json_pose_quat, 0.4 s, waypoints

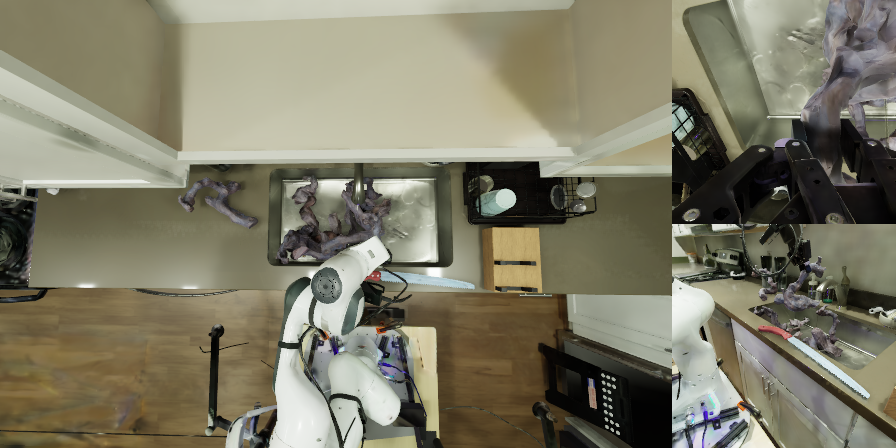R 439 -17 256, 26 -35 -90, 18 93 -31, 29. Camera 420 54 1150, 9 6 -99, 5 -100 -6
{"arm": {"position": [0.439, -0.017, 0.256], "rotation": [0.146, 0.068, 0.972, -0.171], "gripper": 0.029}}

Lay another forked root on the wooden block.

{"arm": {"position": [0.417, -0.088, 0.270], "rotation": [0.157, -0.014, 0.974, -0.162], "gripper": 0.000}}
